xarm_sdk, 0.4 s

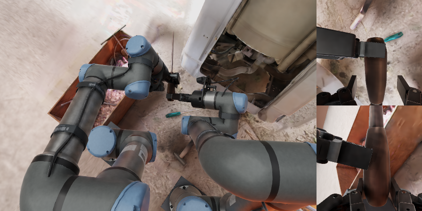R 332 119 346, -29 81 -51, 47 -34 -81, 39. L 361 151 376, 15 -36 -92, -43 82 -39, 61. Camera 76 1 1232, 20 15 -97, 60 -80 0
right.set_servo_cartesian([331.8, 119.0, 346.0, -122.2, -16.5, 30.0])
right.set_gripper_position(379)
left.set_servo_cartesian([361.0, 151.0, 375.6, -157.0, -1.7, -153.2])
left.set_gripper_position(590)

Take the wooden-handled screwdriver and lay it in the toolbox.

right.set_servo_cartesian([331.9, 118.9, 346.1, -122.2, -16.4, 30.0])
right.set_gripper_position(0)
left.set_servo_cartesian([363.5, 144.1, 358.3, -156.5, -2.0, -152.6])
left.set_gripper_position(546)
